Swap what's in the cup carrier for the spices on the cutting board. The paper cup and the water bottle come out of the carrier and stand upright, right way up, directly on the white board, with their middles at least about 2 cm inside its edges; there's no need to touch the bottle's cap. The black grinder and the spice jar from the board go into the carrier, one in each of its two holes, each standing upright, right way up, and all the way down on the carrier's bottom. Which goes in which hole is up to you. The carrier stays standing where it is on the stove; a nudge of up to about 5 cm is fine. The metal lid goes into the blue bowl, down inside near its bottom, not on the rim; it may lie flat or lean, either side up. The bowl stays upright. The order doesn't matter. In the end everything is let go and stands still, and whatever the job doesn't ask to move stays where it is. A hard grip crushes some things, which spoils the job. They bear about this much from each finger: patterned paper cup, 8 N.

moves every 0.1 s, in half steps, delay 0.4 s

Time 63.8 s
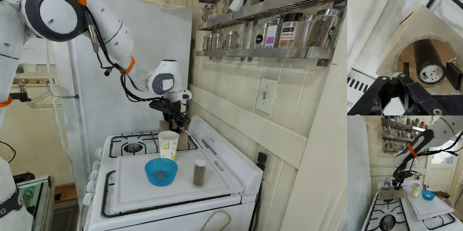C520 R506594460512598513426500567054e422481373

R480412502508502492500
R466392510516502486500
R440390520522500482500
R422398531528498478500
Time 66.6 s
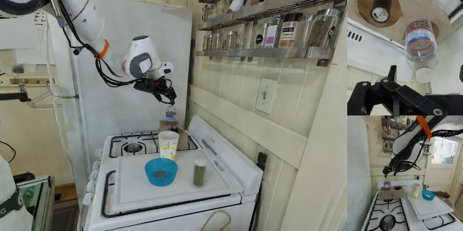C520 R494562476532587538424499565087e404470365

hold
R508522514
R516546524
R522566534
R524572538
R524564536
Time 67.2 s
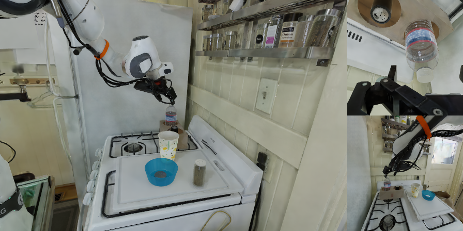C520 R494563476532587538424499565087e404470365

R522552532
R522538526
R520528520496498494500
R516520516496498494500
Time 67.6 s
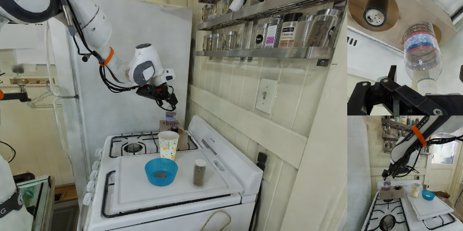C520 R496571479531587539424498565087e409473369

R514514510496500494500
R512512508
R512512508
R512514508
